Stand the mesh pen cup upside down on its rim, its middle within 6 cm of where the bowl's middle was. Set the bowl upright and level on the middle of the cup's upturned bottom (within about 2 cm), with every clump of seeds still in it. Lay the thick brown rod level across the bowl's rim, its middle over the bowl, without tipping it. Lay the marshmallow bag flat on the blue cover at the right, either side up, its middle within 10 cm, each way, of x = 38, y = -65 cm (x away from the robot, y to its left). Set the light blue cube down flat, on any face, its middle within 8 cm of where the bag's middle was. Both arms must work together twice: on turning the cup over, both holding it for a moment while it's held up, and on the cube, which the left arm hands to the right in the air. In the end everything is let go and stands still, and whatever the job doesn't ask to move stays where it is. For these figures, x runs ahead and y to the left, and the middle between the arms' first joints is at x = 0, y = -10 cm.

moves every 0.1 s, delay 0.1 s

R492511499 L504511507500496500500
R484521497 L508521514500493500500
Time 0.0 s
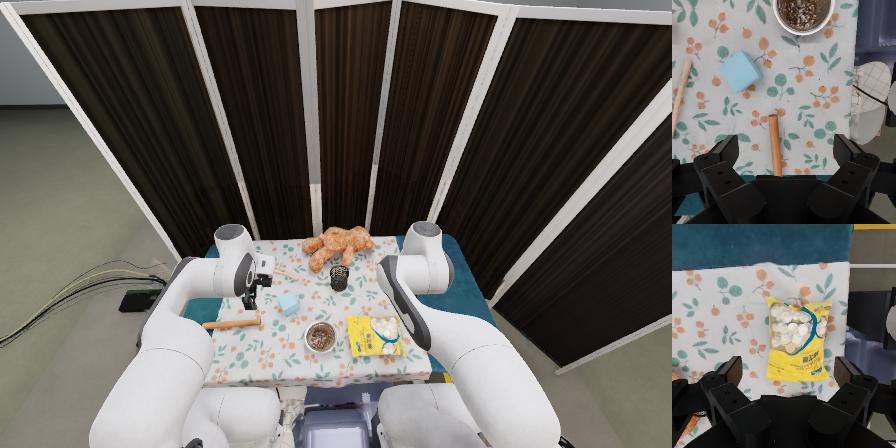C545 R561704366501600502502502400085e563622246 L435705364499600502502502400085e437621245

R476533496 L513533521500489500500
R469542495 L516543525499487500500
R466546495 L518549526498485499500
R473537496 L514540520498488499500
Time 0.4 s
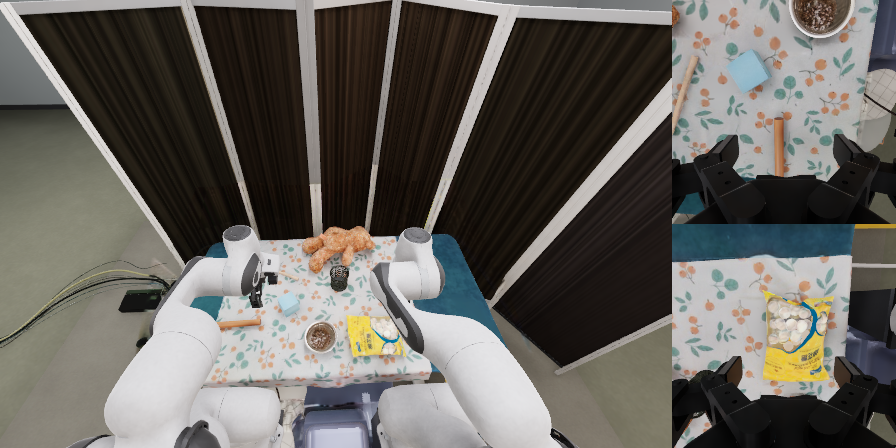C545 R556711365502600501504501400085e563622247 L438712369498600503510503401085e438619251

R474536496 L513540521498487498500
R473537496500502502500 L513539522499486498500
R469541496500502502500 L515541526499485498500
R474535496 L512534521499488499500
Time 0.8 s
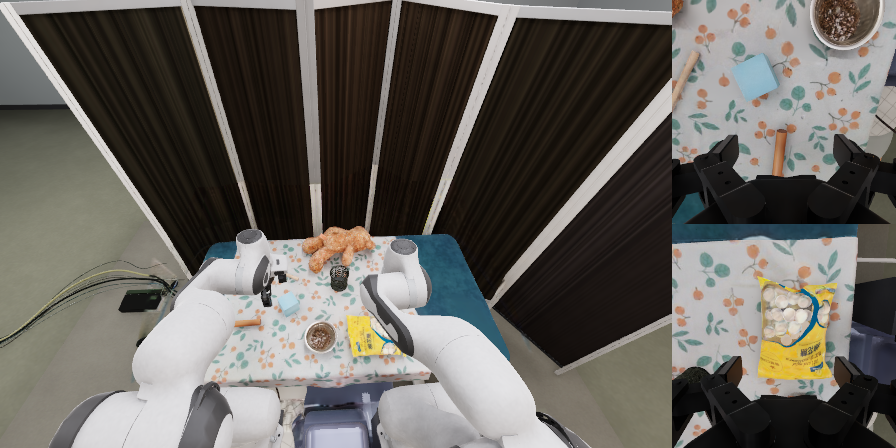C545 R549721363502600501504501400085e563620250 L442723375498600502521502402085e439616263

R473536495 L513536522499487499500
R472537495 L513538524499486499500
R469541495501502502500 L514542527499485499500
R474535495 L512536523498488498500
